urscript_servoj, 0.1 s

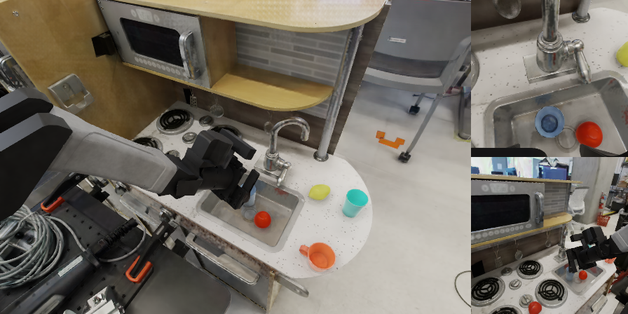R joints -13 155 97 13 0 0, 563 -126 37, 68 -15 -71, -22 -98 0, 74. Camera 282 -364 603, 51 41 -76, 56 -82 -7
servoj([-0.2193, 2.7091, 1.6851, 0.2301, 0.0032, -0.0041])
rq_move(0)

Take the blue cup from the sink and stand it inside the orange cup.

servoj([-0.2207, 2.7549, 1.7734, 0.1882, -0.0011, -0.0082])
